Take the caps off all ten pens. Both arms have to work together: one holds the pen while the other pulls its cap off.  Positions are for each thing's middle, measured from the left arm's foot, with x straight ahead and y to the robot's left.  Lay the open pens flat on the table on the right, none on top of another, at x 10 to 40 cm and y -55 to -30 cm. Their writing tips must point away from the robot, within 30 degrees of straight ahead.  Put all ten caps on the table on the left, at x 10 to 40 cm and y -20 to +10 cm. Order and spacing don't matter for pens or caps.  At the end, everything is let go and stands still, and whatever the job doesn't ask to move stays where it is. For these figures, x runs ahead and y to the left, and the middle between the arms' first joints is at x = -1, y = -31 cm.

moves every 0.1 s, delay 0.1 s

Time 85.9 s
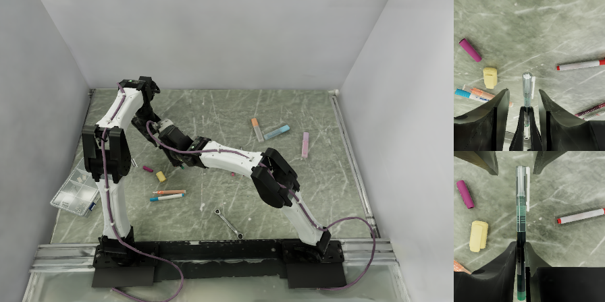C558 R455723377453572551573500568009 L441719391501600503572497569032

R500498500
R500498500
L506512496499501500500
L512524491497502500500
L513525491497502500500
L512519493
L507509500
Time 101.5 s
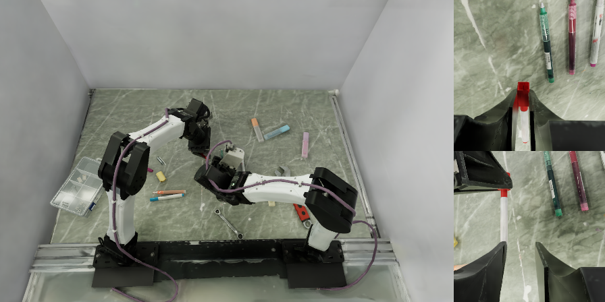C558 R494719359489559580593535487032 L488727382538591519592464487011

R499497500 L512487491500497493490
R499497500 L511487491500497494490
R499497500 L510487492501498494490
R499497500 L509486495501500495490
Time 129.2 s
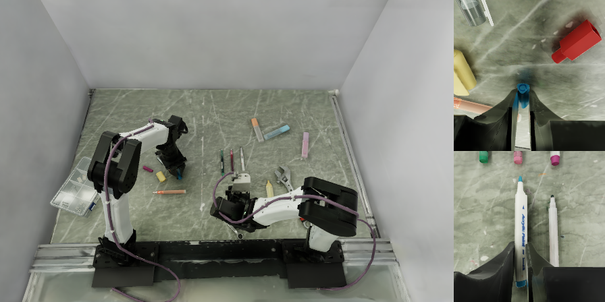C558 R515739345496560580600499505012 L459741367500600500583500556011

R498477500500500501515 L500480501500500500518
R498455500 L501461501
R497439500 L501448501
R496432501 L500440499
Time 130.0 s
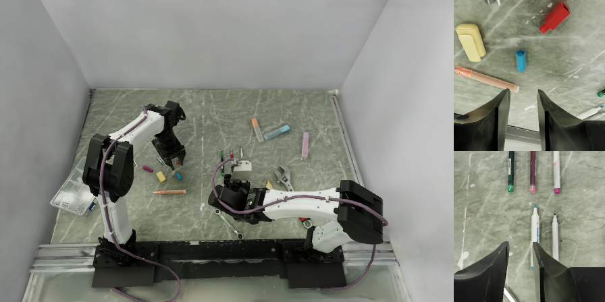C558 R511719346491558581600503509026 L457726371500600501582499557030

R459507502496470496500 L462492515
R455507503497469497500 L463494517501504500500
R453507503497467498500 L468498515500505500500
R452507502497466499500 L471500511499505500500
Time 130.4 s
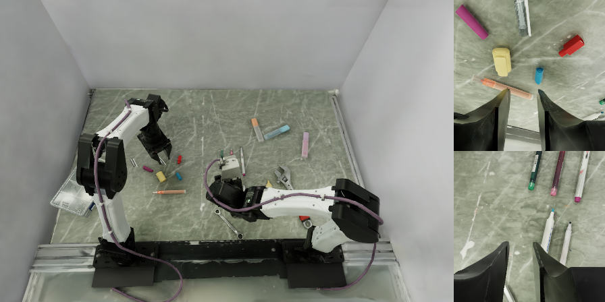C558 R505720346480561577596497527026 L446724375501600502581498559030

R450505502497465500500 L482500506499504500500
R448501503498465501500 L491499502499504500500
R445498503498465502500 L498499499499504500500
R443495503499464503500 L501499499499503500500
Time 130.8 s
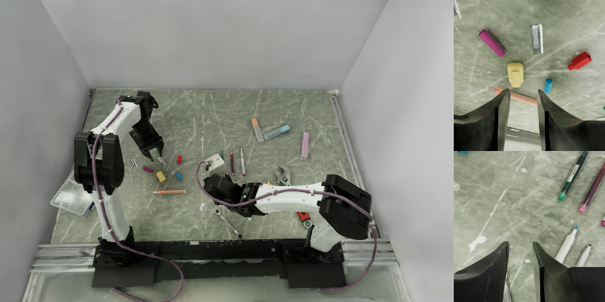C558 R495724347463567564583493555026 L439724378501600502582499558030

R444495503499464504500
R445496502499464504500
R446496501498464504500
R446495501498464504500
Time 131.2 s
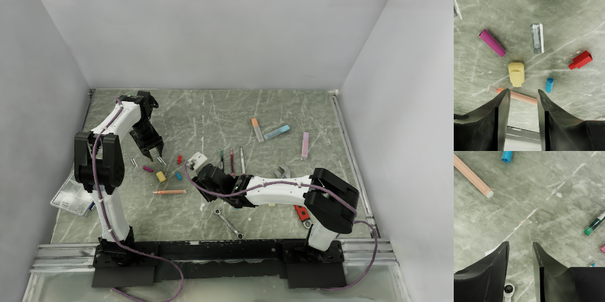C558 R484726348448570549565494576026 L439724378500600501582499557030

R447495500498464504500
R450497499498464503500
R454501497498464501500
R458505495497464500500
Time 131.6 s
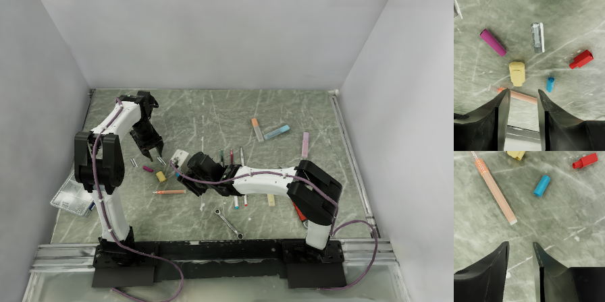C558 R471725351436570532541496591026 L439724378500600501583499556030

R470504494498472501500
R476509493497473501500
R481512492497475501500
R479513495497475502500
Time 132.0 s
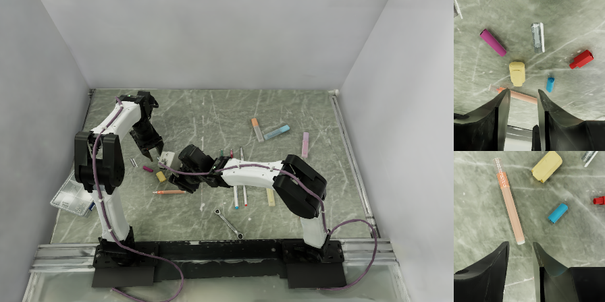C558 R464727351433572515519497598026 L439724378500600501583499556030

R482510496498481503500
R487509494498485503500
R488506494498488504500
R487505496498489504500
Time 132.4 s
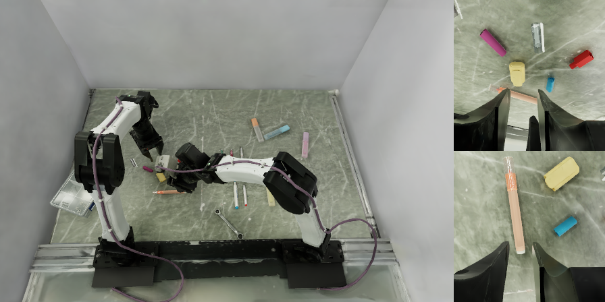C558 R462731351433574506506498600026 L439724378500600501583499556030

R487507497498490504500
R487508498498491504500
R488508498498491504500
R488505498498492505500
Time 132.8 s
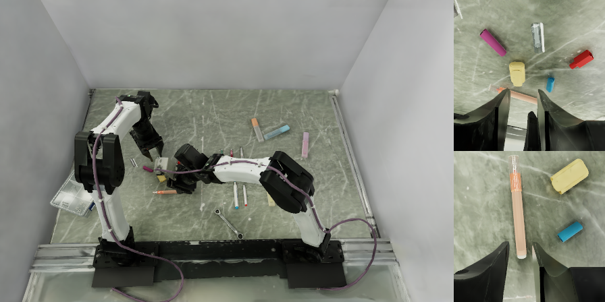C558 R461734350433575502501498600026 L439724378500600501583499556030

R488501499498493505500
R488498499498494506500
R488496499498495506500
R488497499498495506500
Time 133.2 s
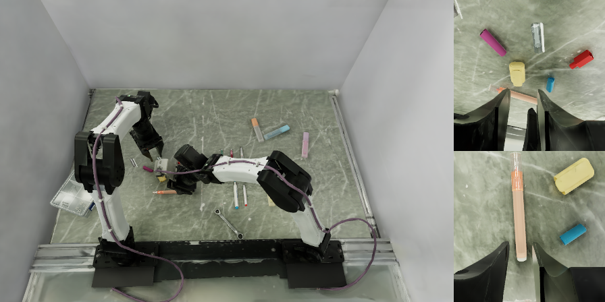C558 R461736350434575500499499600026 L439724378500600501583499556030

R488497499499495505500
R489497499499495505500
R491497500500496504500
R494496500500498504500
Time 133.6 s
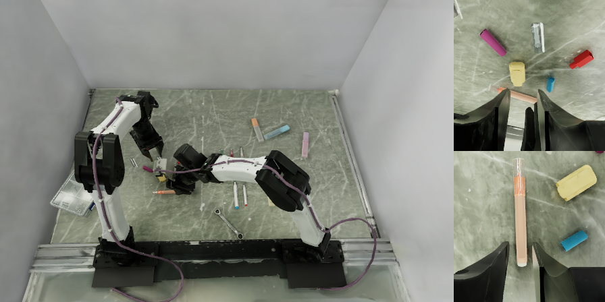C558 R459736350432573497496500600026 L439724378500600501583499556030

R497497500
R498498500
hold
R502501499
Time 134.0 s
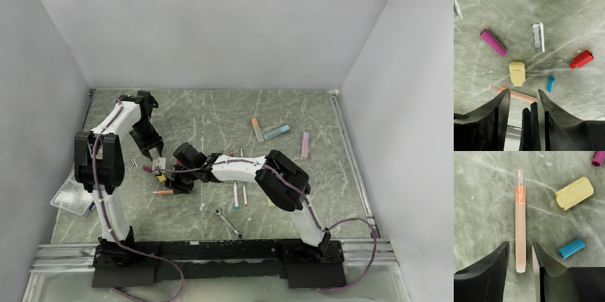C558 R457735350429571496495500600026 L439724378500600501583499556030

R503502499
R503502499
R503502499
R503502499
R503502499
R503502499
R503502499
R502510499
R501518499499502499500
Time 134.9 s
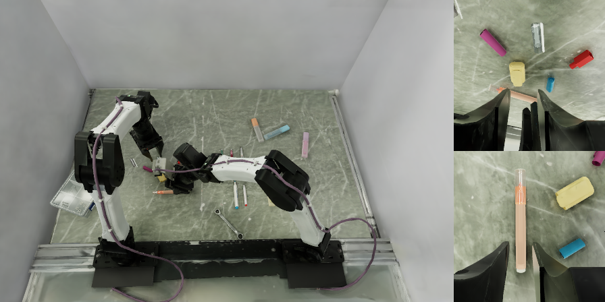C558 R457735350430571496495500600026 L439724378500600501583499556030

R500519500
R499519500
R499516500
R499511500
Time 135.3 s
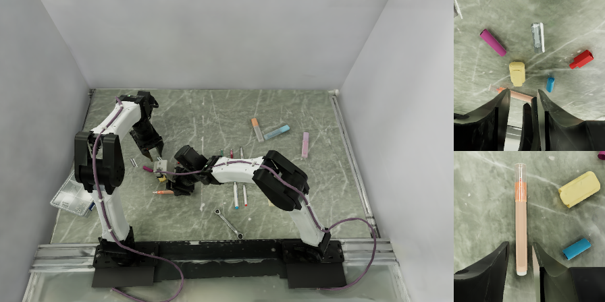C558 R458738349430571496495500600026 L439724378500600501583499556030

R499508500
R499507500
R500507500
R500507499
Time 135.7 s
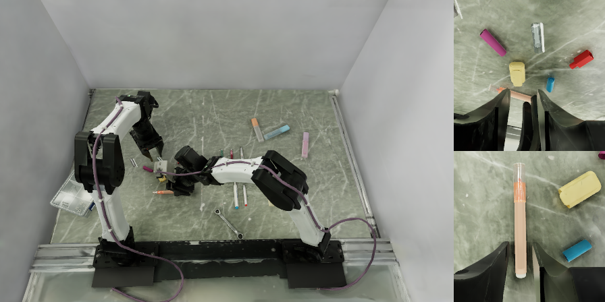C558 R458739350429571497496500600026 L439724378500600501583499556030

R501507499
R501505499
R500503500500500499474
R501503500500500499474
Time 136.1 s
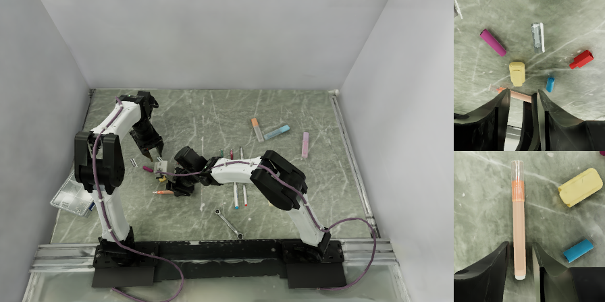C558 R458740350430571497497500600022 L439724378500600501583499556030

R501488499500500499483
R502473499500500499490
R501458499500500499490
R502458499500500499490
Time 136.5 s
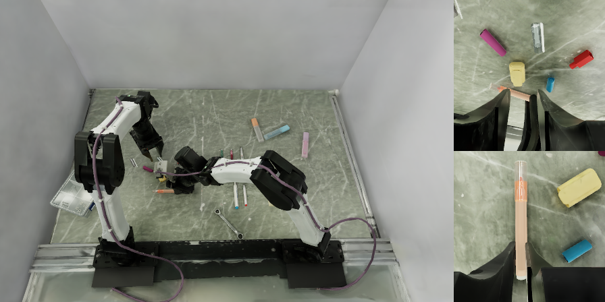C558 R458740350430571497497501600011 L439724378500600501583499556030

R501445500
R498433501
R496430502502499504491
R495439499503504505491
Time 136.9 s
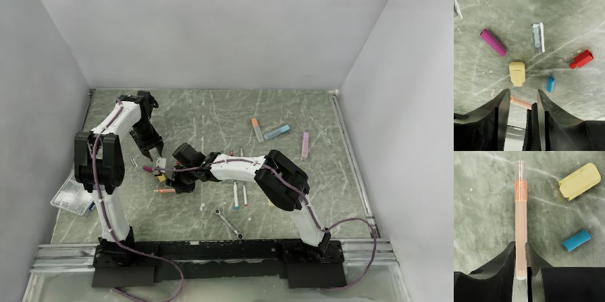C558 R459734350434575496497503600011 L439724378500600501583499556030

R497455495502509505491
R499469491502516503491
R499478488501521502491
R497479487502525503491 L500495492500499500500
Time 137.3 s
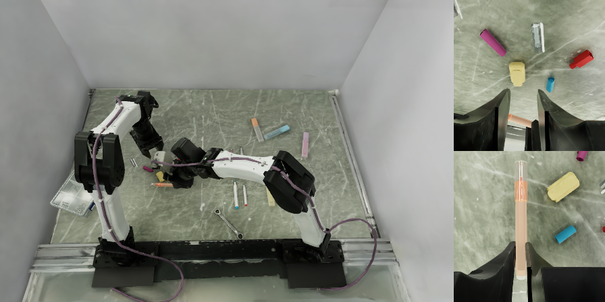C558 R459727349433574503506502600011 L439724378500600501583499556030

R494476491503528505491 L501490484500497500500
R493472496504530507491 L501483472500495500500
R493469498504531508491 L502476461501492500500
R494470499504531508491 L503470455502491500505
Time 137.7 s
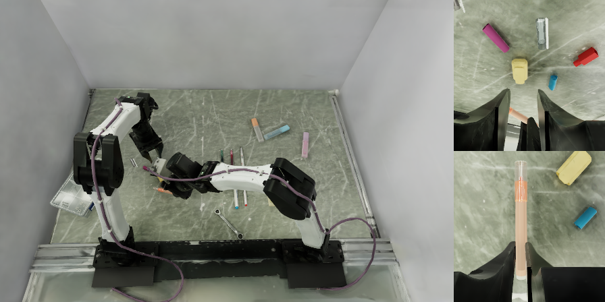C558 R459730344439577517529502596011 L438723374500600500582500558030

R495471499504530508491 L504469457502491500505
R496471501504524507491 L504478466500493500500
R497472501504522507491 L505491469498493500500
R497473501504520506491 L505502470497493500500
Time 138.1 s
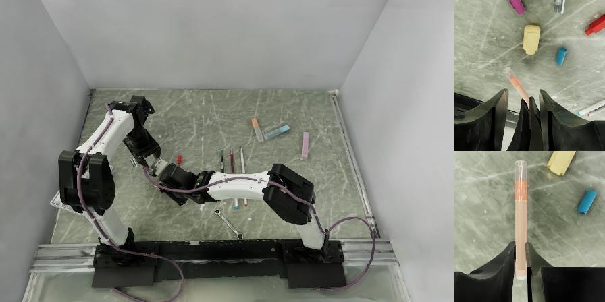C558 R458730341444576533551500586011 L439714365501600503578497563034

R498473501504518506491 L506506469497493500500
R497474499503515505491 L506502475500494500500
R497475499503513505491 L506502484502495499500
R497475500503511504491 L506504489502496499500
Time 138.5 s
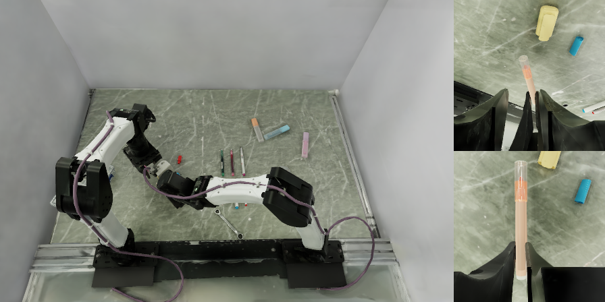C558 R459729340449575542563500577011 L441716357500600499575501567034

R496474501503509504491 L505508492502497499500
R495475500503508504491 L505509493
R494476500503508504491 L506508493
R495477499503507503491 L505507494
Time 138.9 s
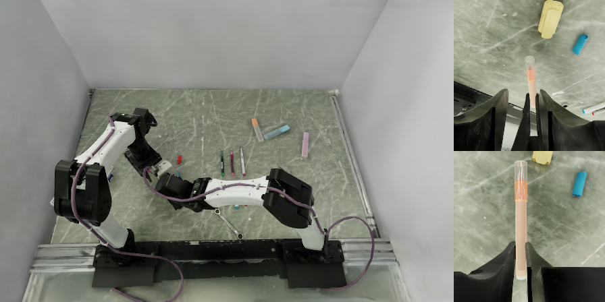C558 R459729340452575546569500572011 L442718355500600499573500568034

R495478500503505503491 L504504496
R495479501503504503491 L503502496
R496481502503503502491 L502500497
R496482502503502502491 L502500496
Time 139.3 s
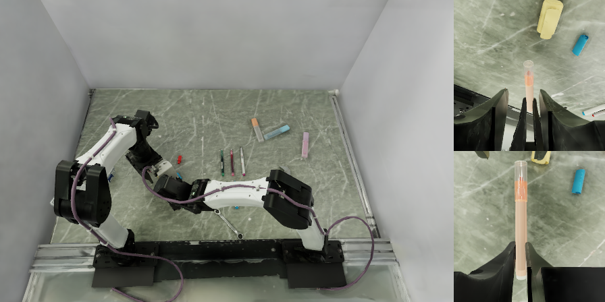C558 R459728339453574548572501569011 L443719354501600500573500568034

R496483501503501502491 L501500496
R497487500 L501500495
R500491500 L501499496
R500492500 L501499498
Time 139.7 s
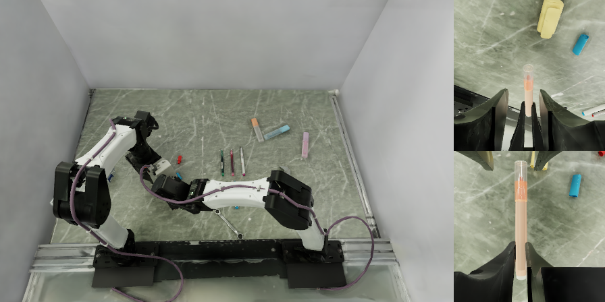C558 R458725340454573550573500568011 L443719354501600501573499569034

R499493501
R499493500
R498493500
R499494500
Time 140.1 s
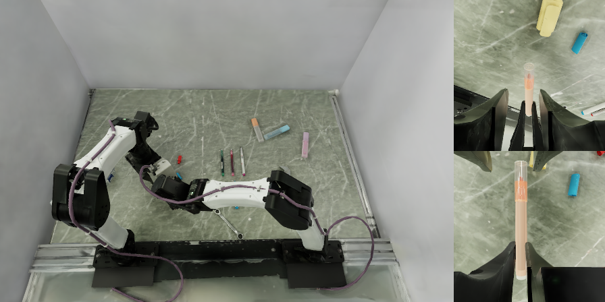C558 R458725340454573551573499568011 L443719354501600502572498569034

R499496500
hold
hold
hold
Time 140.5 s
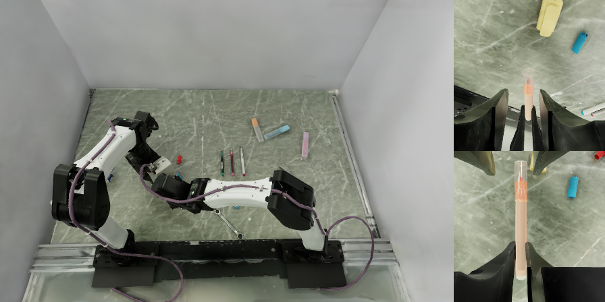C558 R458723340453572551573500568011 L443719354501600502572498569034

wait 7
L506514496
L512526493
L512526493
L510518499
L505507507503498499500
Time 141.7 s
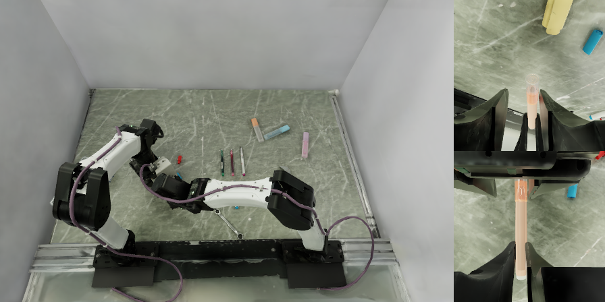C558 R458723340453572551573500568011 L446725350500600499574500568034

L502504507503498499500
L501503504
L501502502
L500501502500500500490
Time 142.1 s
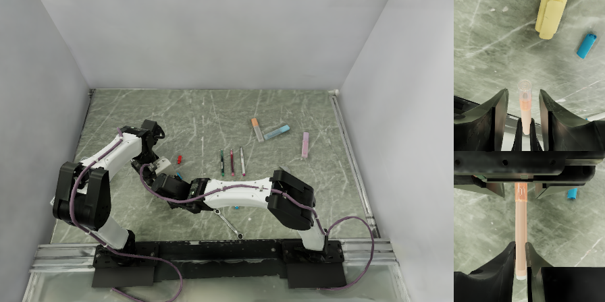C558 R457723340452572551573500568011 L446726351501600502573498568034

L500501501500500500490
L500501501500500500467
L500502501500500500474
L500502501500500500484
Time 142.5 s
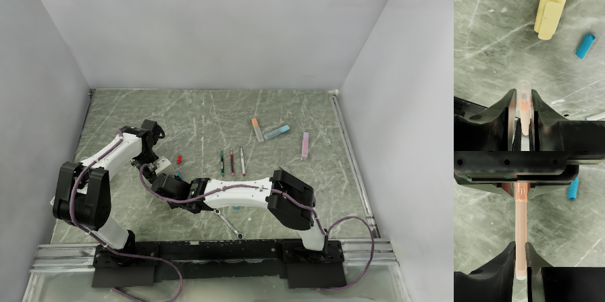C558 R457723340452572551573500568011 L446726351501600502573498568014

L500501500500500500489
R504502497499499498491 L498498505502499502489
R507502494498499495491 L495494510505499503489
R513501488496497492491 L492487519508498505490
R520499482494496488491 L488481528512497507490
R525496477493495486491 L483476536515497508490
R531495471491494483491 L478472545518497509490
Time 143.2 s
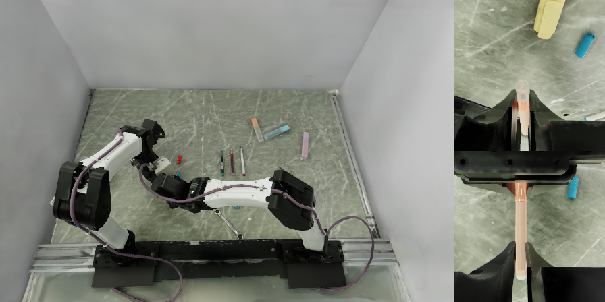C558 R458722340453572551573500568011 L447725352501600502573498569011

R534494469491495484491 L471476552518497509490
R535494466492495485491 L464481559517497509490
R537498478494500490491 L467493535510499505490
R540497494498506496491 L471507505502502504490
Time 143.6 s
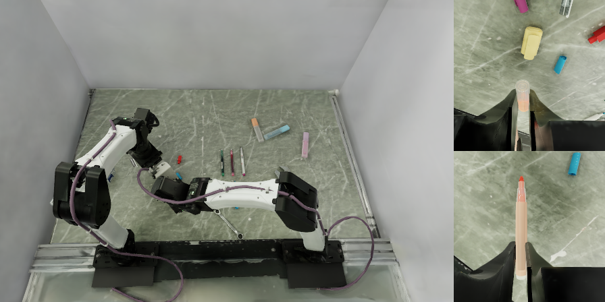C558 R463720333459579545570495572011 L440720363496599513569493572011

R548500506500514499491 L474515485497504501490
R552503512501520501491 L476517477494505500490
R549503518503525503491 L480518482494505498490
R548503523505529505491 L486520488494505496490
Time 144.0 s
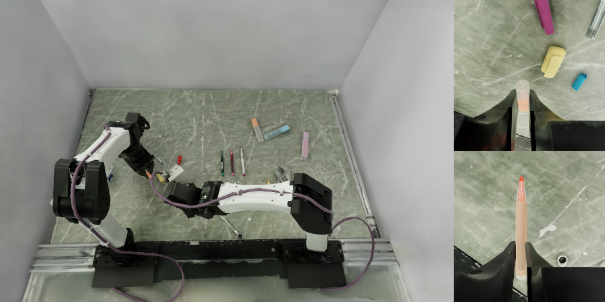C558 R475721331464581546575495566011 L433726359495600507569499572011

R548502525506530505491 L492526494496505496490
R548502524507531506491 L496533497496505496490
R548501524507531506491 L498534500498504498490
R549502524507531505491 L498532504501503498490
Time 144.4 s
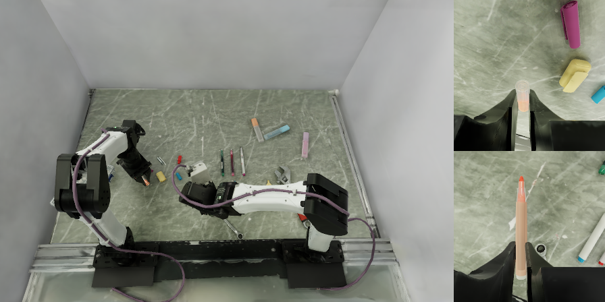C558 R488723335474579556588496547011 L431735356499600500571501570011

R546508523507531505491 L498519506503502499490
R544514522507530504491 L497509507503502499490
R534513517506524503491 L497501506503502500490
R523517512505519502491 L497499505503502500490
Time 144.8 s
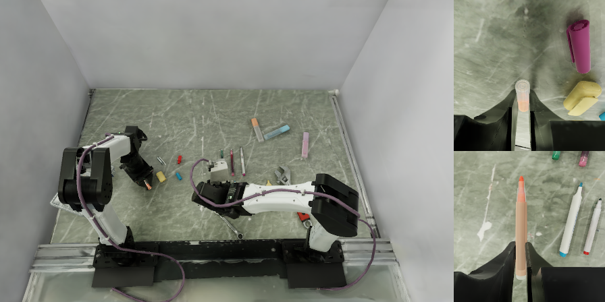C558 R499727340486575564597499523011 L431742356500600499572501570011

R514517510505514502491 L497498503
R511520508505512501491 L497498501
R513524507504510498491 L498498500
R513525506503508496491 L498498500
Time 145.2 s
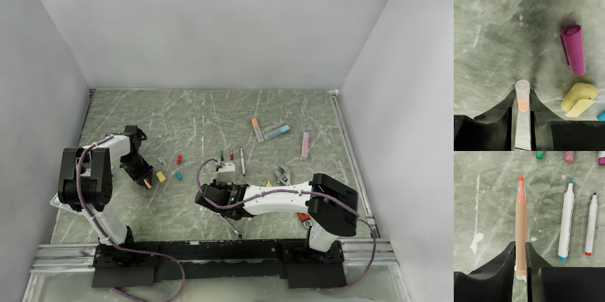C558 R501730341489573567599504512011 L431742357500600501572500569011

R513522506503507496491 L499498500
R512519505502505496491
R512518505502505495491
R513518504502504495491
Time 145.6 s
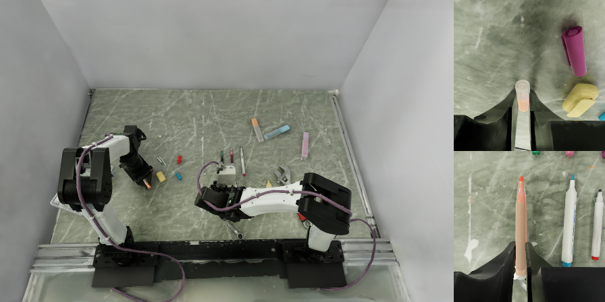C558 R501734342490573568599505509011 L430742357500600501573500568011

R514518504502504495491
R515516504502503494491
R514513504502503494491
R514511504502503494491
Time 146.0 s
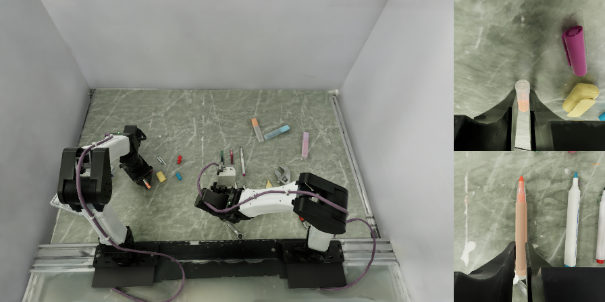C558 R501737342490573568600505508011 L430742357500600501573500568011

R515510503502503494491
R516509504502503494491
R516510503502503493491
R514508503501503494491
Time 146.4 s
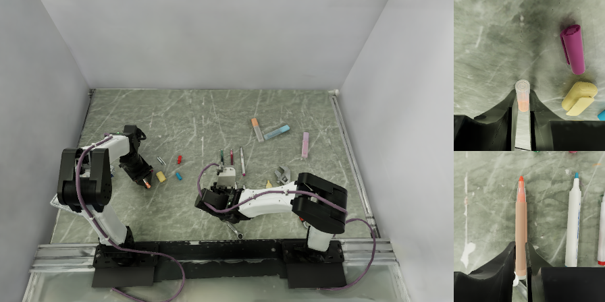C558 R501737342491572569600505508011 L430741357500600502573499568011

R510506502501502496491
R507502501500502497491
R506501500
R503500500
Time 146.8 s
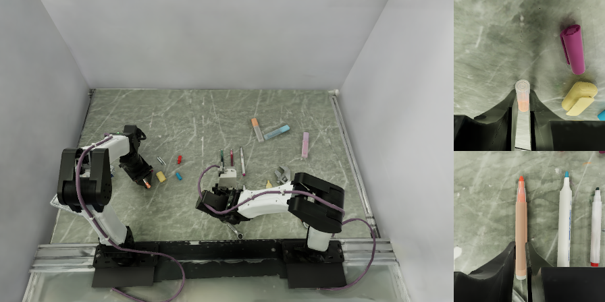C558 R503739342495572570600501506011 L430741357500600502573499568011

hold
hold
hold
R498499501
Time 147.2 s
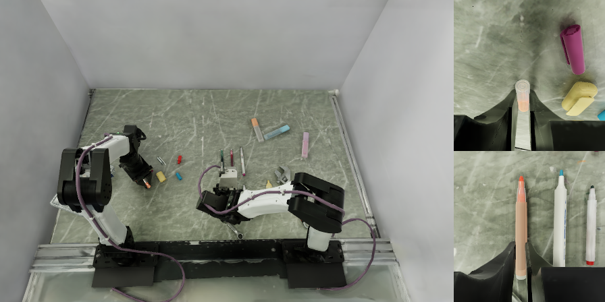C558 R505739342496572570600500506011 L430741357500600502573499568011

R497498501
R497498500
R497498500
R496498500
R496498500
R496498500500499501516 L500500500499500500520
R497498500500499501516 L500500500499500500520
R498477500500499501515 L500481500500500500519
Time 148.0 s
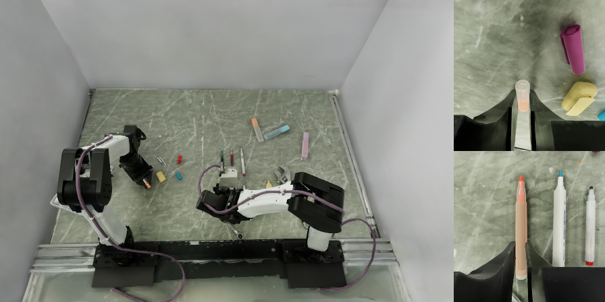C558 R505739343497572570600499505011 L430741357500600502573499568012

R498456499 L500461501
R498440499 L501446502
R500431498 L501438505
R512452507500502500500 L501456501
